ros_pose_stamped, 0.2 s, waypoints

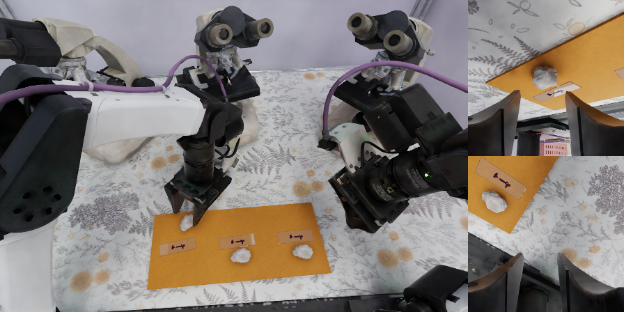R 154 -224 129, 31 22 -93, 59 -81 1, 39. L 219 88 39, -15 11 -98, -60 -80 0, 49. Camera -47 -2 571, 61 -2 -79, -5 -100 -1
right_pose: {position: {x: 0.1538, y: -0.2237, z: 0.1289}, orientation: {x: -0.933, y: -0.305, z: -0.184, w: 0.057}}
right_gripper: {position: 0.0388}
left_pose: {position: {x: 0.2195, y: 0.0876, z: 0.0388}, orientation: {x: -0.945, y: 0.312, z: 0.089, w: 0.028}}
left_gripper: {position: 0.0488}

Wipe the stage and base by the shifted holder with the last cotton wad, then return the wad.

right_pose: {position: {x: 0.1537, y: -0.2237, z: 0.1287}, orientation: {x: -0.932, y: -0.306, z: -0.184, w: 0.056}}
right_gripper: {position: 0.0391}
left_pose: {position: {x: 0.2157, y: 0.0889, z: 0.0179}, orientation: {x: -0.944, y: 0.317, z: 0.090, w: 0.031}}
left_gripper: {position: 0.0501}
